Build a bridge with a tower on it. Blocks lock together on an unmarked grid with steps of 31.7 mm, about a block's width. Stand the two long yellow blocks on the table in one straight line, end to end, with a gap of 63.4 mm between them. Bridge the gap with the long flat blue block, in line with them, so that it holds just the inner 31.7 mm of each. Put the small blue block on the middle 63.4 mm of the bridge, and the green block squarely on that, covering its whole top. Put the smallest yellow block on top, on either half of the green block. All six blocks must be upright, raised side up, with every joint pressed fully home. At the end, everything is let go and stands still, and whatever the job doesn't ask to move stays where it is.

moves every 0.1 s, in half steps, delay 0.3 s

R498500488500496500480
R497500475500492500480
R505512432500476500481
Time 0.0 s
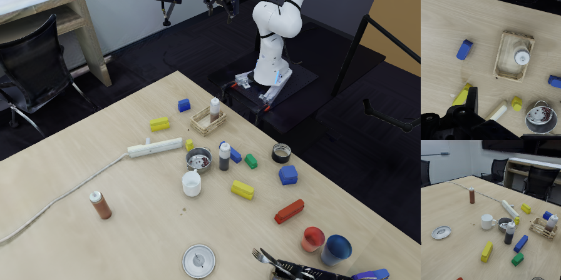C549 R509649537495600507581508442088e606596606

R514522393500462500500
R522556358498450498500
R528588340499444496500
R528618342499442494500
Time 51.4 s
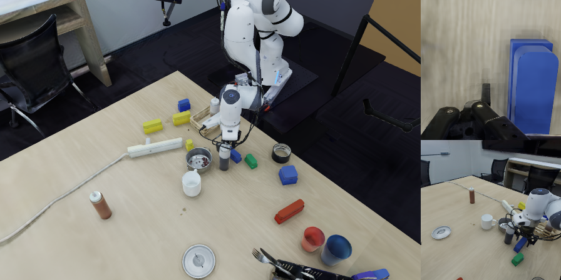C549 R520780470500600500575500566066e538618525

R501492504
R501492504
R501492504
R501492504
R501492504
R501492504
R501492504
R501494504
R503496506
R503498506
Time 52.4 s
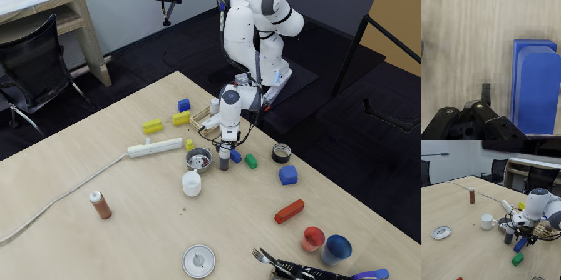C549 R520780470500600500575500566066e537619525

R501498504
hold
hold
hold
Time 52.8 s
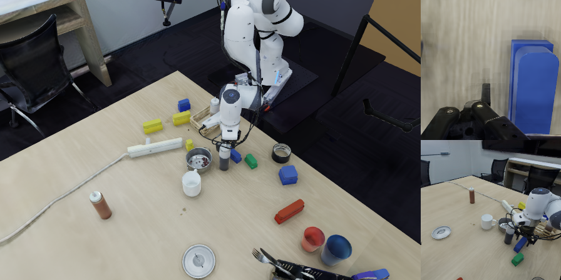C549 R520780470500600500575500566066e538618525

hold
R500502500500498500460
R500500500500498500460
R500500500500498500460
R500500500500498500460
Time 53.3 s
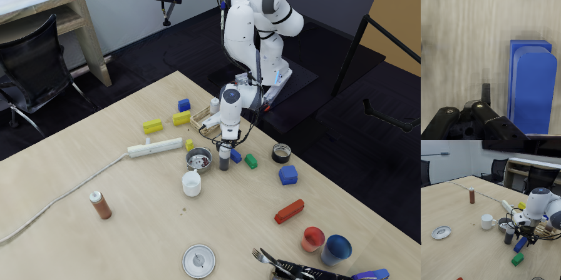C549 R520779471500600500575500566066e538618525

R500500500500500500467
R500500500500500500469
R500500500500500500469
R500500500500500500469
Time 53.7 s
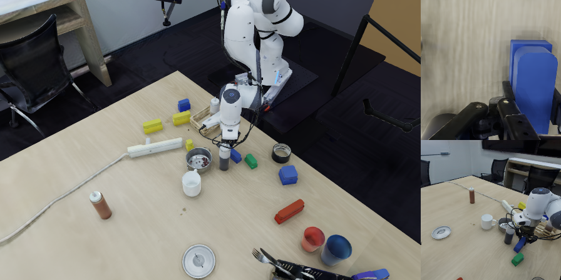C549 R520779471500600500575500566031e538618525

R501490504
R503482508
R503442508
R503404506
R505356505
R505322505
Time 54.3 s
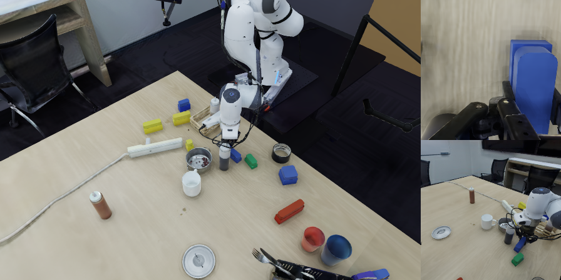C549 R520779471499600500575500566031e538616527

R500308512500502498490
R497306520500506498490
R469334538498530498490
R443360553498552498490
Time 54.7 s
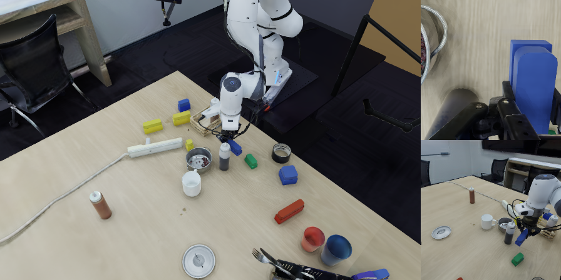C549 R519761470499600500575500566031e543606537

R405408569496578498490
R380444575496598498490
R361476579496612498490
R355496576497618496490
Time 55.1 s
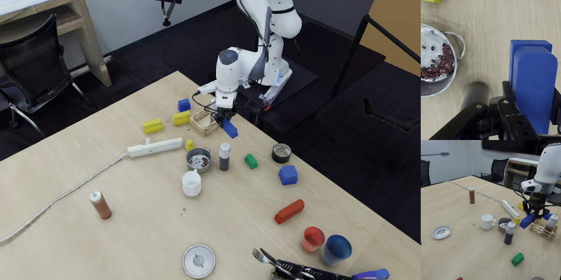C549 R512735476498600501585501553031e554593552

R352506572495620495490
R347510563495620495490
R345534559493620493490
R344560555493620493490
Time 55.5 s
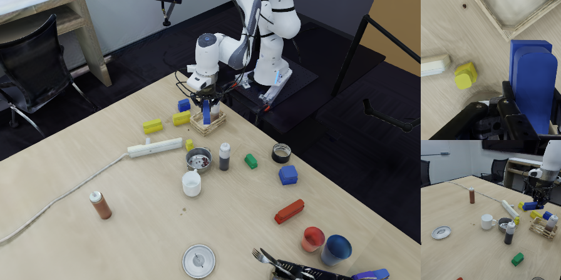C549 R491730492497600502600503499031e555591559

R346598551495614493490
R349624547495608495490
R365642533494592497490
R382650521494578497490
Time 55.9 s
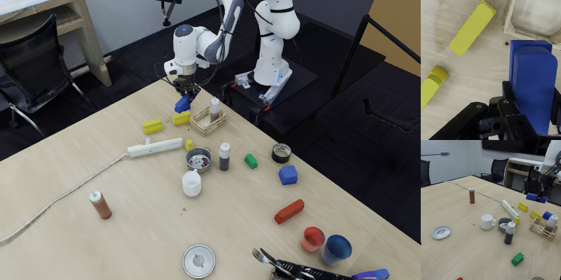C549 R470731508498600502581503441031e547593560

R413640503496552498490
R437628488496534499490
R458600479496518501490
R473578476496512501490
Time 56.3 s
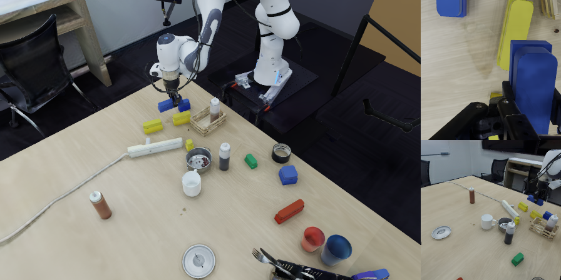C549 R453748518500600502547501411031e532603555

R481550477496508501490
R482532480496506501490
R482522480496504501490
R482518480
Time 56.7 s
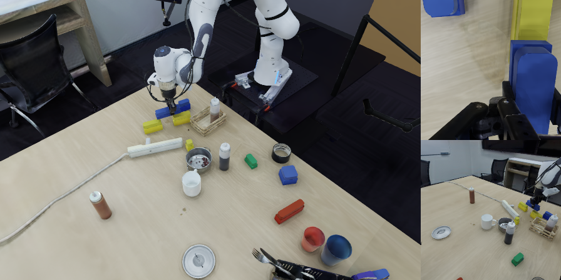C549 R450761519501600502538501408031e523611551

R482518480
R482518480
R484518480
R486518480
R490518485
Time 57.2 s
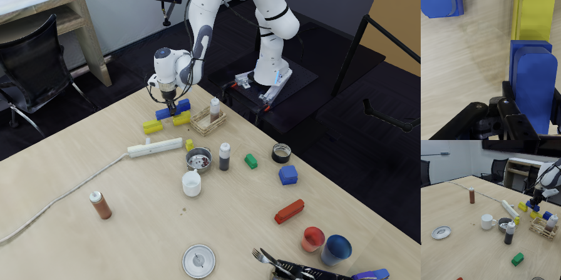C549 R450762519501600502537501407031e522613551

R496512487
R497506494
hold
R500494502
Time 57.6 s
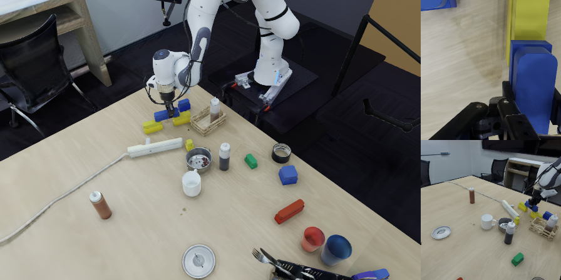C549 R448764517501600500535500406031e521614550

R501494504
R503494506
R503494506
R503494506
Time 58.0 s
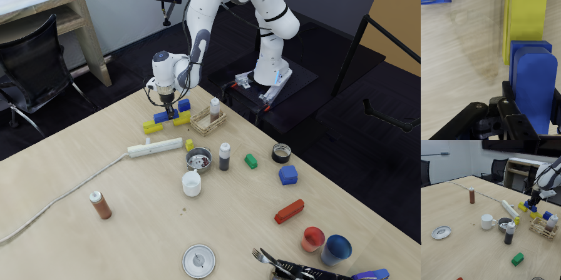C549 R447765516500600500536500407031e520616549

R503494504
R503494504
R506494503
R506494503
R506494503
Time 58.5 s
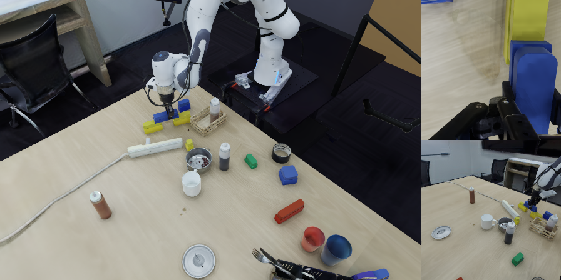C549 R447765516500600500536500407031e520616549

R506494503
R506496503
R506496503
R506498501
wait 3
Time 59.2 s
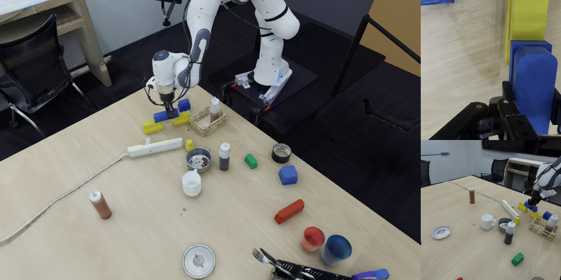C549 R447765517500600500536500407031e521615549

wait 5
R496506499
R494510499
R494516499
R492522499
R492524499
R492530499
R490536499
R490536497
R488538497
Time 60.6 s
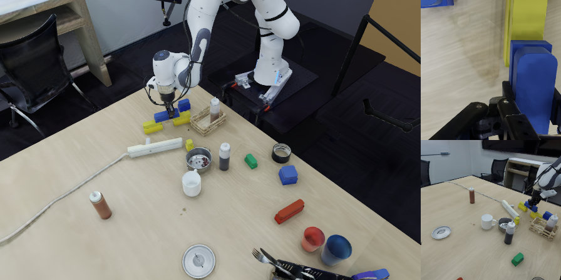C549 R448765517501600500536500407031e521615549

R485538494
R485536494
R485540494
R485544494
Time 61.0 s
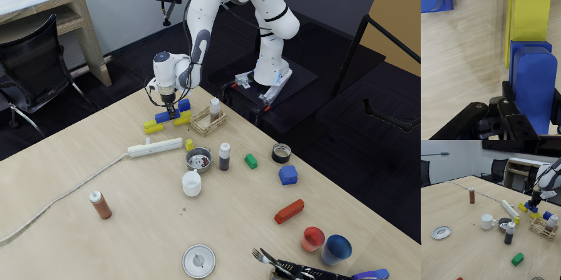C549 R449766517501600500536500407031e520616549

R485544494
R485544494
R485540494
R485534492
